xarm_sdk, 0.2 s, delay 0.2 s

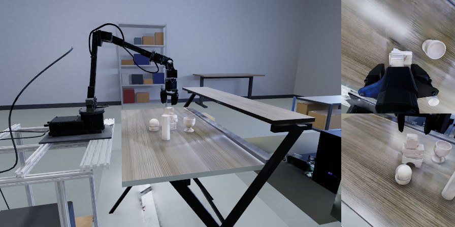R 319 3 120, 1 0 -100, 51 -86 0, 56. Camera 111 -864 283, 24 94 -24, 97 -24 0
arm.set_servo_cartesian([319.4, 2.5, 120.1, 179.8, -0.4, 30.8])
arm.set_gripper_position(845)

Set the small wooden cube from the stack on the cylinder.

arm.set_servo_cartesian([319.0, 3.4, 111.2, 179.6, -0.1, 31.6])
arm.set_gripper_position(844)
